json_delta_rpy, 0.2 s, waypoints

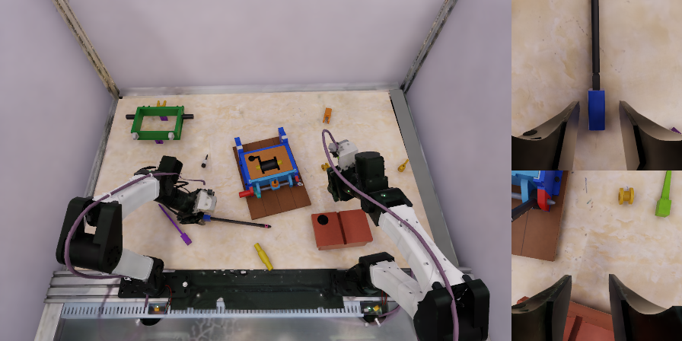R 260 -230 116, 67 30 -68, 41 -91 0, 36. L 199 171 30, -10 -69 -72, -99 15 -1, 39. Camera -159 -17 945, 49 3 -87, 0 -100 -3

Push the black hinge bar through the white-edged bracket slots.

{"right": {"position": {"x": -0.3, "y": -0.3, "z": -0.1}}, "left": {"position": {"x": 1.6, "y": 1.6, "z": -5.1}, "rotation": {"roll": 1.1, "pitch": -0.2, "yaw": -0.3}, "grip": 0.46}}
